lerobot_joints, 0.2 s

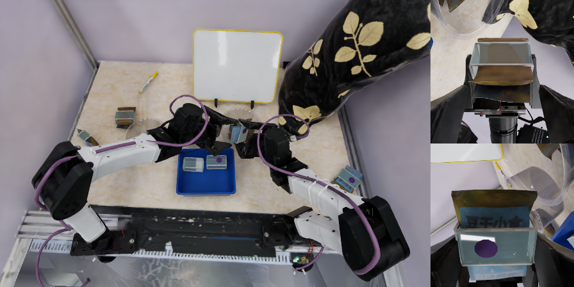R joints 22 62 21 16 2 113, 316 -151 152, 85 30 -43, -51 24 -83, 74. L joints -49 99 64 5 6 -102, 296 -113 178, 48 -72 -51, 50 -25 83, 83. Camera -123 -47 864, 49 -2 -87, -5 -100 0
{"right_j1.pos": 21.9, "right_j2.pos": 62.3, "right_j3.pos": 21.2, "right_j4.pos": 16.1, "right_j5.pos": 2.4, "right_j6.pos": 113.4, "right_grip.pos": 85, "left_j1.pos": -48.7, "left_j2.pos": 99.4, "left_j3.pos": 64.2, "left_j4.pos": 4.5, "left_j5.pos": 6.1, "left_j6.pos": -102.1, "left_grip.pos": 95}

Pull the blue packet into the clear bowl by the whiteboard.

{"right_j1.pos": 21.9, "right_j2.pos": 62.3, "right_j3.pos": 21.2, "right_j4.pos": 16.1, "right_j5.pos": 2.4, "right_j6.pos": 113.4, "right_grip.pos": 39, "left_j1.pos": -50.0, "left_j2.pos": 99.6, "left_j3.pos": 64.6, "left_j4.pos": 4.3, "left_j5.pos": 5.0, "left_j6.pos": -103.0, "left_grip.pos": 96}
